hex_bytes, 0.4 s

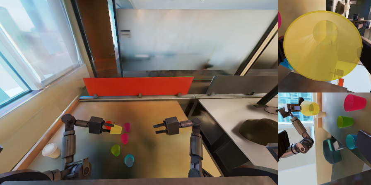R 134 641 403, -95 30 -2, 30 95 1, 79. L -222 663 426, 95 32 2, 32 -95 0, 77. Base. Camera 933, 0 58 82, 100 0 0

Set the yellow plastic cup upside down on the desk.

7DC5D8CD8BB981881F2F069DAE7B6B4168147FE44B800800800
